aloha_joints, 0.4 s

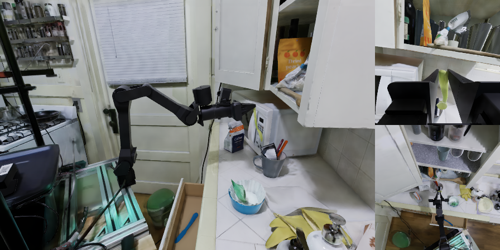R joints -23 96 59 45 7 -10, 467 -220 314, 86 -49 13, -51 -85 16, 14. Camera -73 -691 510, 45 82 -36, 87 -50 -4
[-0.400, 1.672, 1.022, 0.780, 0.121, -0.178, 0.17]

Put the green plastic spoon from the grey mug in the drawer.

[-0.266, 1.257, 0.748, 0.357, 0.345, -0.513, 0.00]
